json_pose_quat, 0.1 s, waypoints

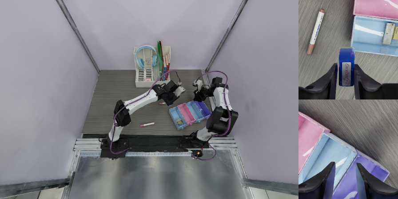R 317 -332 153, 38 53 -76, 79 -61 -3, 29. L 268 -130 177, 26 -50 -82, -88 -47 1, 20. Camera -167 10 966, 50 2 -86, 0 -100 -3
{"right": {"position": [0.317, -0.332, 0.153], "rotation": [0.165, -0.843, -0.409, -0.308], "gripper": 0.029}, "left": {"position": [0.268, -0.130, 0.177], "rotation": [0.157, 0.820, -0.490, 0.251], "gripper": 0.020}}

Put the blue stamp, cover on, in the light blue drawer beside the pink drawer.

{"right": {"position": [0.343, -0.348, 0.165], "rotation": [0.153, -0.854, -0.343, -0.360]}, "left": {"position": [0.237, -0.155, 0.178], "rotation": [0.148, 0.813, -0.517, 0.225], "gripper": 0.000}}
